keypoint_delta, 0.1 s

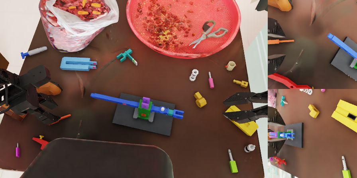R 290 640 254, -68 71 16, -22 0 -98, 32. L -274 721 274, 28 96 6, 35 -4 -94, 42. Camera 819, 0 89 45, 100 0 0

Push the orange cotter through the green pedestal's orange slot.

R500500500501500504499500495 L485506496485506497477504503
